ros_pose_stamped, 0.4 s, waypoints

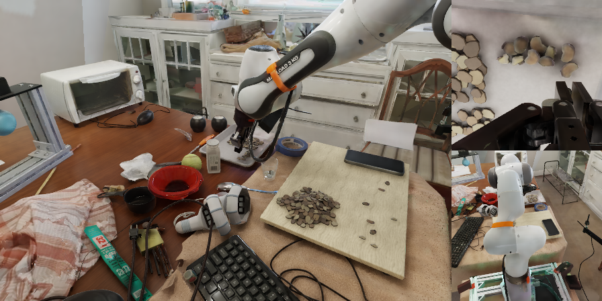R 760 -155 45, 22 -8 -97, -5 99 -9, 9. Camera 382 535 501, 46 -73 -51, -85 -53 0
pose: {position: {x: 0.7601, y: -0.1550, z: 0.0449}, orientation: {x: -0.030, y: 0.993, z: -0.044, w: 0.107}}
gripper: {position: 0.0092}

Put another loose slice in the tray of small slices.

pose: {position: {x: 0.7684, y: -0.1529, z: 0.0325}, orientation: {x: -0.019, y: 0.995, z: -0.025, w: 0.099}}
gripper: {position: 0.0000}
